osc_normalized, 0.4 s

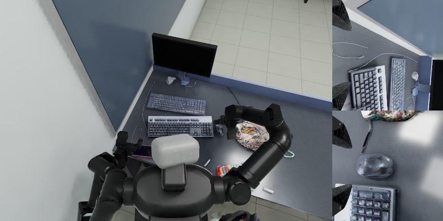R 519 -349 82, 34 1 -94, -4 100 0, 68. L 380 234 184, 81 -12 -58, -14 -99 0, 92. Camera -163 20 1302, 55 0 -84, -1 -100 -1

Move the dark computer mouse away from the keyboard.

[-0.003, -0.001, -0.004, 0.000, 0.000, 0.000, -0.47, 0.000, 0.000, 0.000, 0.000, 0.000, 0.000, -1.00]
